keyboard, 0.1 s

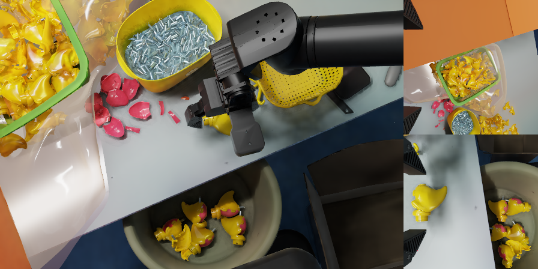R 38 988 283, 0 100 0, -97 0 -26, 84. L -385 502 96, -3 84 55, 100 -2 9, 108. Camera 1026, 0 97 24, 100 0 0

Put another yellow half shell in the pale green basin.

R> f2 s1
